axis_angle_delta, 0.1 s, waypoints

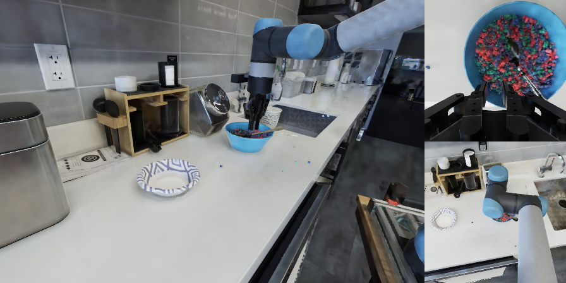R 492 -176 256, 0 1 -100, -27 -96 -1, 22. Camera 363 477 476, 36 -84 -41, -91 -41 5

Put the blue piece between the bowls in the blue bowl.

position: 0.9 2.5 4.4; rotation: -0.81 -0.28 -0.52 0.7; gripper: 2.2
